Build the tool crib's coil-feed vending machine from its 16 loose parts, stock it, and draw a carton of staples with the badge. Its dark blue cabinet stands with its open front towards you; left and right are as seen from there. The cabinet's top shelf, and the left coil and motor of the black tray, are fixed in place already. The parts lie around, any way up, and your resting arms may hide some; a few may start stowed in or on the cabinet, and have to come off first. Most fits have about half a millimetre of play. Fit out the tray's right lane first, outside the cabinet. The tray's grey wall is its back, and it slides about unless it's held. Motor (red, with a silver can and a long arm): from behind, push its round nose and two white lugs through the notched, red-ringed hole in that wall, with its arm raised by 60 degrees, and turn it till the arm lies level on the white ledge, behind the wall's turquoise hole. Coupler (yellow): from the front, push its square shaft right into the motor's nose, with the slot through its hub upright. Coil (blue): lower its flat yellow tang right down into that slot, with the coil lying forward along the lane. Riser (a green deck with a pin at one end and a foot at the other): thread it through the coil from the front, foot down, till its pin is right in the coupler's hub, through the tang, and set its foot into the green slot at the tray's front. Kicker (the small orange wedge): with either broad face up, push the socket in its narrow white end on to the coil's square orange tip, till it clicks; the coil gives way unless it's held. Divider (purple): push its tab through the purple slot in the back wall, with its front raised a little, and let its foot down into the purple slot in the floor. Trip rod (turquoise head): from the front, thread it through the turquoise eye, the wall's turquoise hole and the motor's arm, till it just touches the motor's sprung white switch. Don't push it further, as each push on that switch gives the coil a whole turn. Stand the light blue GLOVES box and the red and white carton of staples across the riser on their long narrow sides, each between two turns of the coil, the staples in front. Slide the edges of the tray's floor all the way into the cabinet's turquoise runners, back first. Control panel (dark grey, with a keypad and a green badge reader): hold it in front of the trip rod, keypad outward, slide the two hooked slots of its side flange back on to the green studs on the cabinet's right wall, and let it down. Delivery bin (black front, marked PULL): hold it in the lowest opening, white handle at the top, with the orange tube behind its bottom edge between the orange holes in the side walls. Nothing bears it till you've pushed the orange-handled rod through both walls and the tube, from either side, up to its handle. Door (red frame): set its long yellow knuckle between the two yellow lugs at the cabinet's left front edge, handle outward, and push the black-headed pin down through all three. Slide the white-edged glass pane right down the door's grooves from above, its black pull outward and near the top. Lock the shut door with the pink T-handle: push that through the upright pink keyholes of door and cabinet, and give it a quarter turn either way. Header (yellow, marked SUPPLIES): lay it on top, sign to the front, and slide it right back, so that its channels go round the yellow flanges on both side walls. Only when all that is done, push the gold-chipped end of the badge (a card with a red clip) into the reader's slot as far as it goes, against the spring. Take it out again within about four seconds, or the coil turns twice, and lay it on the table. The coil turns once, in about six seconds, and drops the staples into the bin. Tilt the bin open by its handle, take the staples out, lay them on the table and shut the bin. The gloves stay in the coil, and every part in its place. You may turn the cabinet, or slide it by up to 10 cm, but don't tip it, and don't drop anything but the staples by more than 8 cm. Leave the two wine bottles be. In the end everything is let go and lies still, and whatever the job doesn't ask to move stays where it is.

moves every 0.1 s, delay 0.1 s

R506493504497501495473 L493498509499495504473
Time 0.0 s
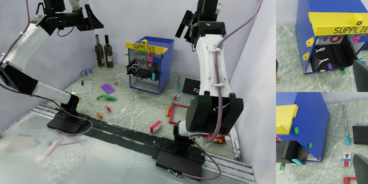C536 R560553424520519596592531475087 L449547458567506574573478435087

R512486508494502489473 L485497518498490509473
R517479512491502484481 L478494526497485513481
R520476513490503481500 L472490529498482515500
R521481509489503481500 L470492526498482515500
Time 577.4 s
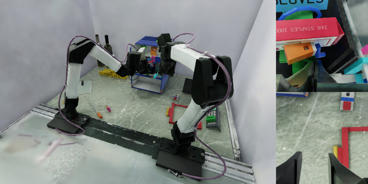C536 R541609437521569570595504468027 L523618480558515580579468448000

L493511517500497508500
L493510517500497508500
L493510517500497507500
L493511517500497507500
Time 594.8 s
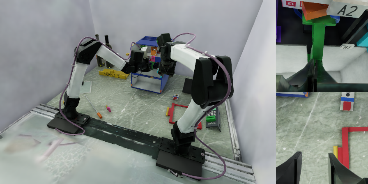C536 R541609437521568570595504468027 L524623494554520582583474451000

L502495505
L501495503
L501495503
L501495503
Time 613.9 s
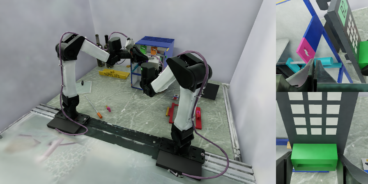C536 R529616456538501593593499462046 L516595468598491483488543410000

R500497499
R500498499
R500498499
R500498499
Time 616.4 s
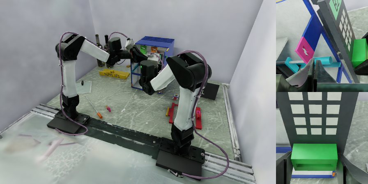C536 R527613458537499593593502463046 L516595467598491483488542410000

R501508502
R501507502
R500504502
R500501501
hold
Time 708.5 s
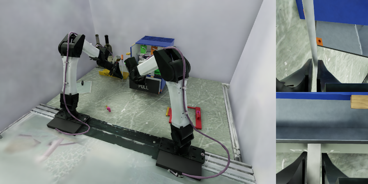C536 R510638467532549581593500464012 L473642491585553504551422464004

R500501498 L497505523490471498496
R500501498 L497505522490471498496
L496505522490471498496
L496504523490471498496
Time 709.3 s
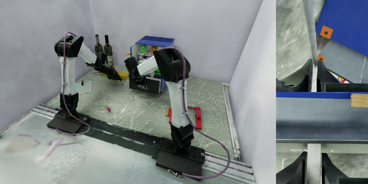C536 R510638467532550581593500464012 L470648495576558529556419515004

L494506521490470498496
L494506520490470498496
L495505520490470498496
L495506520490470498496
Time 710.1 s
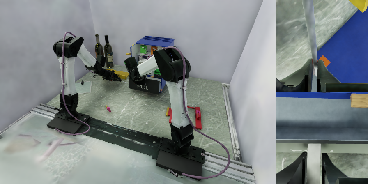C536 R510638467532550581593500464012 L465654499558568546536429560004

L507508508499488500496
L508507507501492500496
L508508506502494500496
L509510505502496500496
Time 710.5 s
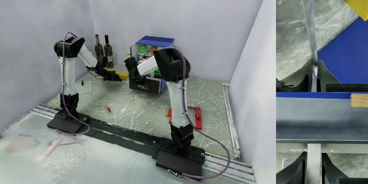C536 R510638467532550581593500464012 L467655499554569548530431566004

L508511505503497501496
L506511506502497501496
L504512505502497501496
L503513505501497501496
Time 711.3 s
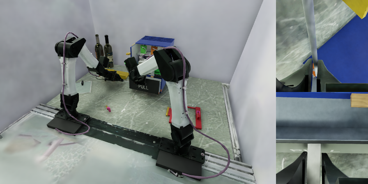C536 R510638467532550581593500464012 L469655500554568550528430565004

L501507503
L500501503
L500498503
hold
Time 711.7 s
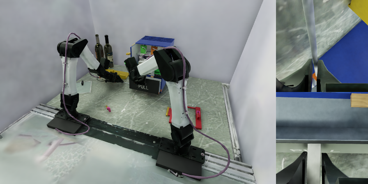C536 R510638467532550581593500464012 L469657500552568551527430566004

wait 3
L502499497
L504499496499501501496
L504499496
L503499497
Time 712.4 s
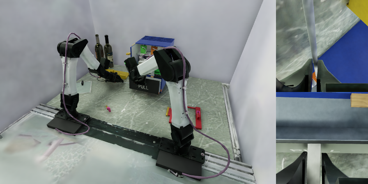C536 R510638467532550581593500464012 L470657500552568551528429565004

L500499498
hold
L499499499
hold
hold
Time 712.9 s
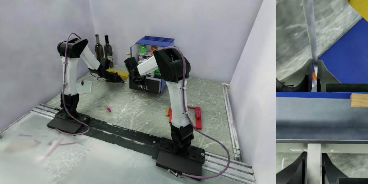C536 R510638467532550581593500464012 L470657500552568551528430565004

L500498499
L500497500
L500496501
L501495502
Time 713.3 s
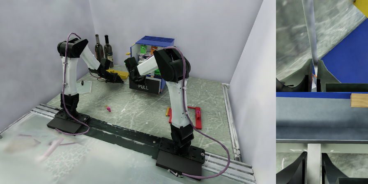C536 R510638467532550581593500464012 L470658499552570550529431566004

L501495502
L501495502
L501494503
L501495502
L501495502
L501496502
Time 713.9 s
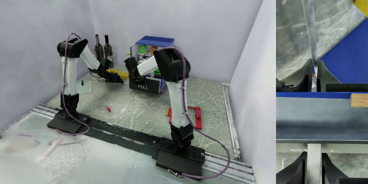C536 R510638467532550581593500464012 L470658499552569550529431566004

L501498502
hold
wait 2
L502499502
L502499503501500499496
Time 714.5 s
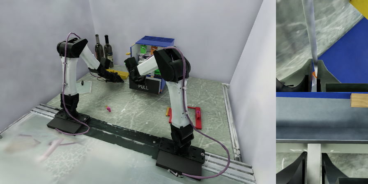C536 R510638467532550581593499464012 L470657499552569551528430566004

L502500502
hold
hold
hold
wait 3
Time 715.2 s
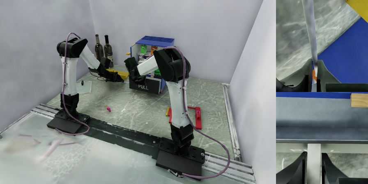C536 R510638467532550581593499464012 L470656500552568551528430566004

hold
L500502500
L500503499
L500503499
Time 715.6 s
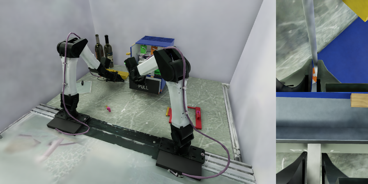C536 R510638467532550581593499464012 L471656500553568552528429565004

L499504499
L499503499
L499504499
L499503499
L499503499
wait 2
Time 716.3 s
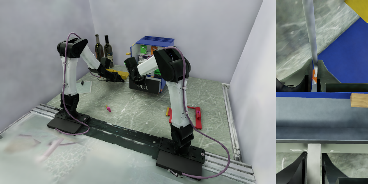C536 R510638467532550581593499464012 L471657500552568551528429565004

hold
L501501499
L502501498
L503501497
L504500496500501500496
L503500497
L501500498
hold
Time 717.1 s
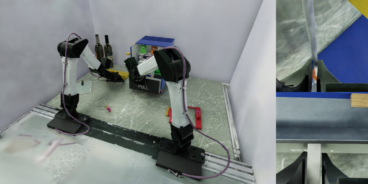C536 R510638467532550581593499464012 L472657500553568551528429565004

hold
hold
hold
hold
hold
L500501498
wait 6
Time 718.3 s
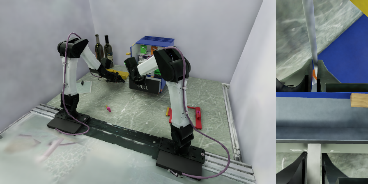C536 R510638467532550581593499464012 L472657499553568551528429565004

hold
R502504503505500498490
R502507505509500496490
R503510508513500494490
R505511511515501494490
R507511516515501494490
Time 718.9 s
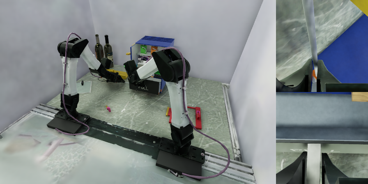C536 R509639466532543584593499464012 L472657499553568551528429565004

R508511520515501494490
R510508524511502495490
R509505526508501497490
R509503527506501498490
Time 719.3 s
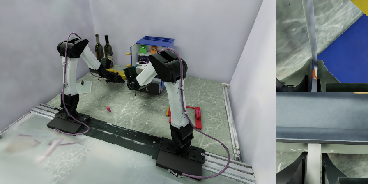C536 R509642466534533588594498465012 L472657499553568551528429565004

R510502529505501499490
R511501531505501499490
R512501533505500500490
R511500532504500500490
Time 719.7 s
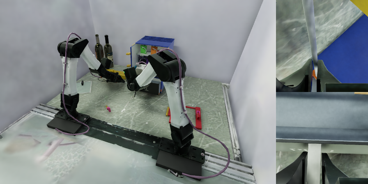C536 R509642466535531588593497464012 L472657499553568551528429565004

R511500531504500500490
R511499530504501500490
R510499529504500500490
R510498528504500500490
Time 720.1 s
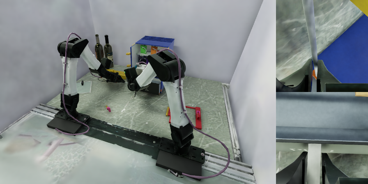C536 R510643467534531589593497465012 L472657499553568551528429565004

R509498528504500500490
R509498527504501500490
R509498527504501500490
R508497523504501501490
R506496519504501501490
R505496515504501501490
R504495513504501502490
R503495511504502502490
R503495508503502502490
R502494505503502503490
R502494503503502503490
R503494504503503503490
R503494504503502502490
R503494504503502502490
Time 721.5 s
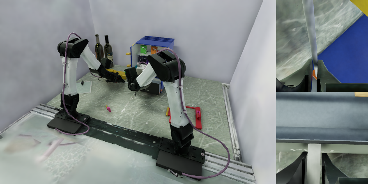C536 R510643467534532588593499464012 L472657499553568551528429565004

R503494504503502501490
R503494504503502501490
R503494504503502501490
R503494504503502501490
R503494504503502501490
R503494504503502501490
R503494504503502501490
R503494504503502501490
R503494504503502501490
R502494504503502501490
R501495503503501501490
R500495503503501501490
R500495503503501501490
R500495503
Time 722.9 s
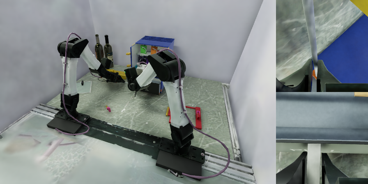C536 R510643467534531588593499464012 L472657499553568551528429565004

R500495503
R500495503
R500494503502501502490
R500494503502501502490
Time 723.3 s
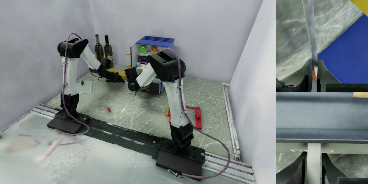C536 R510642468535531589593499464012 L472657499553568551528429565004

R501494504502501503490
R501495505501501503490
R502497507
R503497509
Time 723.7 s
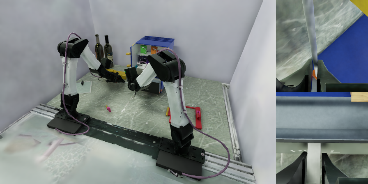C536 R510641468536529589593501463012 L472657499553568551528429565004

R503496509
R504496512
R505496515
R505497514
R505498515
R505500516
R505500515
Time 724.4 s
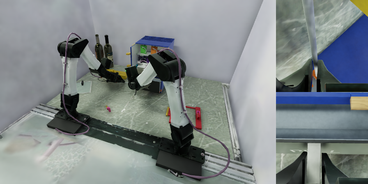C536 R511640470536529589593501463012 L472657499553568551528429565004

R505502516
R505504516
R505504515
R504506513499500503490
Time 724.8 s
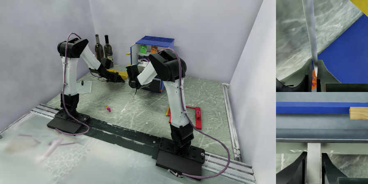C536 R512639472536528589593501463012 L472657499553568551528429565004

R503507511499500503490
R503507511499500503490
R503507511499500503490
R503507511499500503490
R502507509499500503490
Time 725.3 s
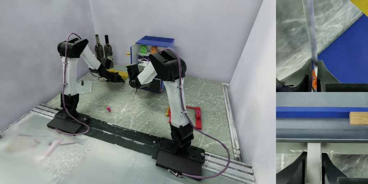C536 R512638473536528589593501463012 L472657499553568551528429565004

R500507505499500503490
R500500500500500500490
R500500500
hold
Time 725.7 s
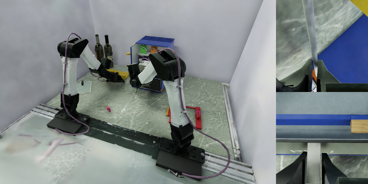C536 R513639475536528589593501463012 L472657499553568551528429565004

hold
R500501500
R500502500
R500504500499500499490
R499505501
R499505501
R499504500
R499503498
R499503498
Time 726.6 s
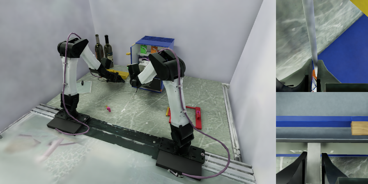C536 R513639475536528589593500462012 L472657499553568551528429565004

R499503498
R499503498
R499503498
R499503498
R499503498
R499503498
R499503498
R499503498
R499503498
R499503498
R499503498
R499503498
R499503499
R499503499
R499503499
R500503498
R500502499
R500502499
R500502499
R500502499
R500502499
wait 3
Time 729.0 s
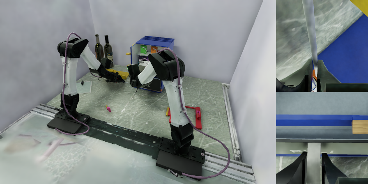C536 R513640475536528589593500462012 L472657499553568551528429565004

hold
R500501498499499499490
R499502497499499498490
R500502497
R500502498
R501502498
R501502498
R501502498
R501502498
R501502498
R501502498
R501501498
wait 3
L502500499
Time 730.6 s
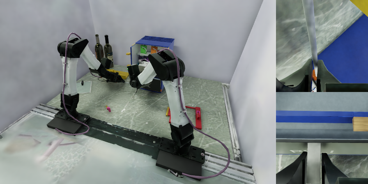C536 R513640475536528589593499463012 L472657499553568551528429565004

L505500498
L507500498
L508500497
L508499498
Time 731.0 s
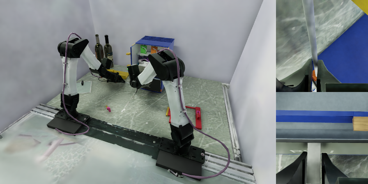C536 R513640475536528589593499463012 L472657499552568551528430565004

L509499497
L508499497
L507499498
L505499498
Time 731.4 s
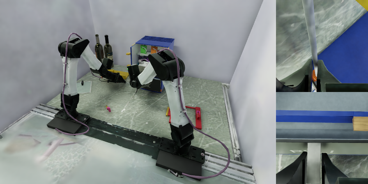C536 R513640475536528589593499463012 L474657499551569552528430565004

L504499499
L504499499
L504499499
L504499499
L504499499
L504499499
L504499499
L504499499
L503499499
L503499499
L503499500
L503499500
L503499499
L503499499
L503499499
L503499500
L503499500
L502499500
L502499500
hold
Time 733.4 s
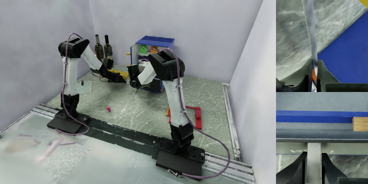C536 R513640475536528589593499463012 L474657498551568552528430565004

hold
R500500500500500500509
hold
hold
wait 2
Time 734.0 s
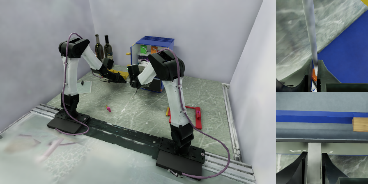C536 R513640475536528589593498463013 L475657498552568551529430565005

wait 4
L502499499
L504500498
L507499497
L509499496
L511500495
L512500495
L511500496
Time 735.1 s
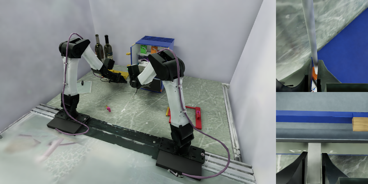C536 R513640475536528589593498463013 L477657497553568551529429565005

L510501497
L507501499
L504501500
hold
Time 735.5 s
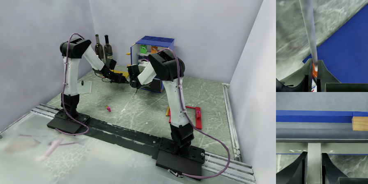C536 R513640475536528589593499462012 L480657496553568550529430565004

hold
hold
L499501502
L499501502
L499501502
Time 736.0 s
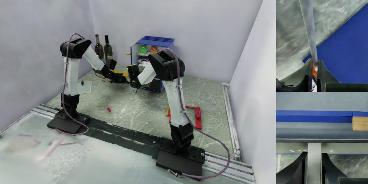C536 R513640475536528589593499462012 L480657496553568550529430565004

L499500502
L498501502
L497500503
L497501503
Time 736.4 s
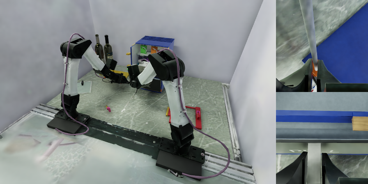C536 R513640475536528589593499462012 L481657496553568550529430565005

L497500503
L497501503
L497501503
L497501503
L497500503
L497500503
L497501502
L497500502
L497501502
L498500502
L498500502
hold
L499500501501500500514
L500500500501500500512
L500500500500500500510
L498504497
L498504497
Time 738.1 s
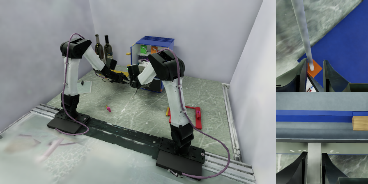C536 R513640475536528589593499463012 L481656497554566552528428563016

L498504497
L498504497
L498504497
L498504497
L498504497
L498504497
L498504497
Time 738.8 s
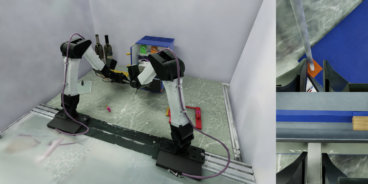C536 R513640475536528589593499463012 L481656496554567552528428564016

L499503497
L499503498
L499502498
hold
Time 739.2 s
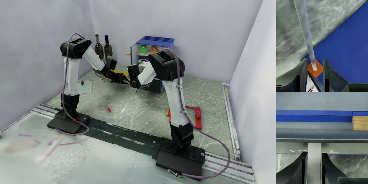C536 R513640475536528589593499463012 L481657496553568551528429564016

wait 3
L495492495
L489484489
L483477486500500501500
L478469487500499501500
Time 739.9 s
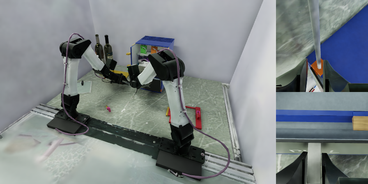C536 R513640475536528589593499463012 L479656494552569550529431566016

L470475502495499506500
L463487511488498512500
L470499510488500512500
L470500511486501513500
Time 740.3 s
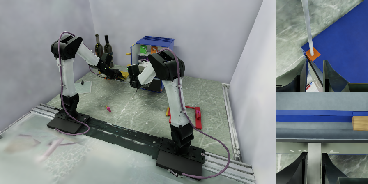C536 R513640474536528589593499463012 L471648496547573550529434570016

L468508506482501515500
L473510504484501513500
L468507508483500514531
L464508506481501516531
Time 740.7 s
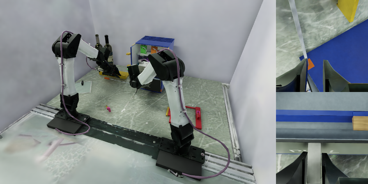C536 R513640474536528589593499463012 L463647502538583541533446577020

L471507505484501514522
L465506507483500515500
L461508503480500517500
L469506503484500514500
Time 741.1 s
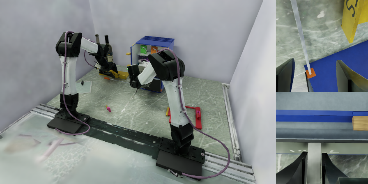C536 R513640475536528589593499463012 L455646507528591530538461584047

L465506504484500514500
L466506496483500514500
L468504501483500514500
L474504499487500511500
